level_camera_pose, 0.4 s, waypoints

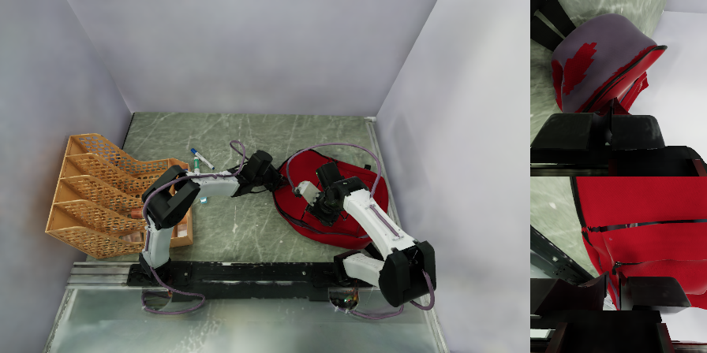R 233 865 355, -15 98 13, 51 -3 86, 18. L 112 871 512, 66 58 48, 46 -82 34, 0. Camera 960, 3 85 52, 100 -3 0
R558716339485598513551497586018 L528718378566558548546418534000

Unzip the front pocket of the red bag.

R557717340485598513566500576013 L525725377561564546551423539000
